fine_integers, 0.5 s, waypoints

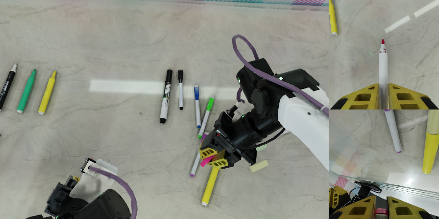R 291 -83 98, -34 60 -73, -56 -75 -36, 10. L 224 173 101, 61 17 -77, -32 -84 -44, 8. Camera 149 3 755, 35 1 -94, 4 -100 0
29130,-8319,9757,-24288,6367,6912,1015,22422,17290,10108,-25992,6551,-8326,828

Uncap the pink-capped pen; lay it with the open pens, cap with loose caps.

26096,-20129,7021,-24382,14067,5609,0,27207,32305,8549,-29321,3425,-9769,0
